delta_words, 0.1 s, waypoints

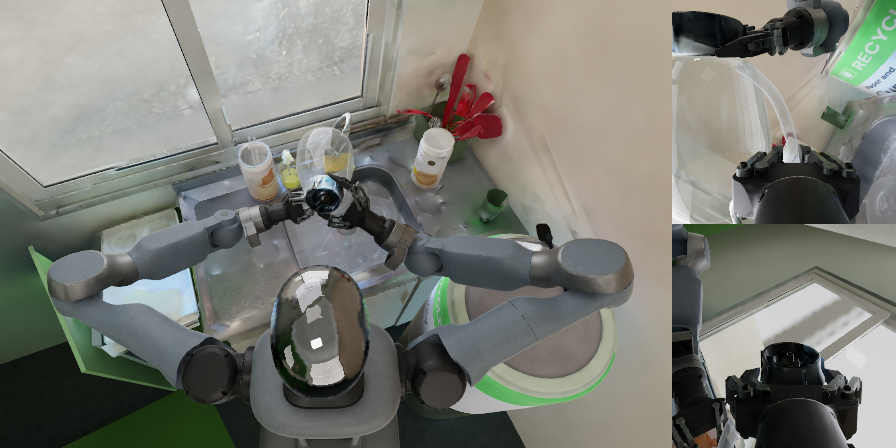R -34 761 499, -84 -34 42, 49 -82 32, 90. L -12 909 570, 95 -8 30, 20 89 -40, 22. Camera 1119, 0 88 47, 100 -1 0

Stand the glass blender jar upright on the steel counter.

R left 35 down 12 near 18 tipaway 13 ccw 3 tipleft 2 close 30 L left 47 up 10 away 16 tipaway 12 ccw 1 tipleft 1 close 22
